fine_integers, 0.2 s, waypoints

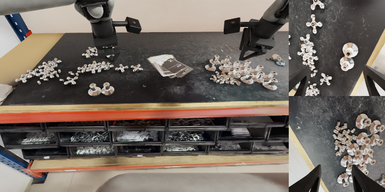R 529 -292 188, 35 0 -94, 90 -28 33, 45. L 526 175 190, 35 0 -94, -90 -27 -34, 78. Base. Camera 68 58 439, 70 0 -71, 0 -100 0
52853,-29166,18845,23164,17399,4118,4502,52616,17476,19026,-23047,17525,-4118,7772,0,0,0

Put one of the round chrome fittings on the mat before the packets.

52865,-29154,18834,23169,17397,4120,4553,52634,17464,19043,-23051,17522,-4131,7773,966,-1,0
